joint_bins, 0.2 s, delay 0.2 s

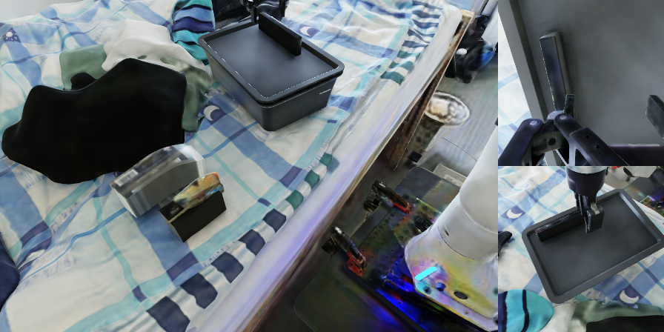R joints -8 13 0 -92 0 105 14, 621 -92 193, -1 1 -100, 41 91 1, 72. Camera 76 495 563, 48 -43 -76, -70 -71 -3

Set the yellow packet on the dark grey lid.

138 114 136 108 129 133 176 207
